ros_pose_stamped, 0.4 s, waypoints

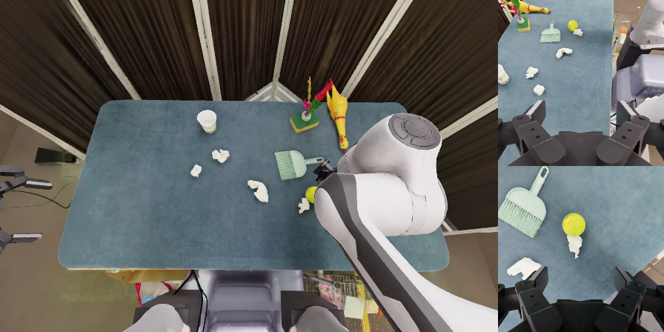R 389 -249 250, 0 0 -100, -72 -69 0, 77. L 295 364 426, 9 -65 -76, -99 -13 0, 85. Camera 224 -16 849, 37 -1 -93, 1 -100 1
right_pose: {position: {x: 0.3888, y: -0.2488, z: 0.2499}, orientation: {x: 0.920, y: -0.392, z: -0.002, w: 0.000}}
right_gripper: {position: 0.0773}
left_pose: {position: {x: 0.2950, y: 0.3639, z: 0.4257}, orientation: {x: 0.705, y: -0.618, z: 0.263, w: 0.229}}
left_gripper: {position: 0.0849}

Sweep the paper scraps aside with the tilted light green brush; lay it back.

right_pose: {position: {x: 0.4174, y: -0.2519, z: 0.2306}, orientation: {x: 0.969, y: -0.245, z: -0.003, w: 0.000}}
right_gripper: {position: 0.0711}
left_pose: {position: {x: 0.2929, y: 0.3769, z: 0.4398}, orientation: {x: 0.695, y: -0.604, z: 0.294, w: 0.255}}
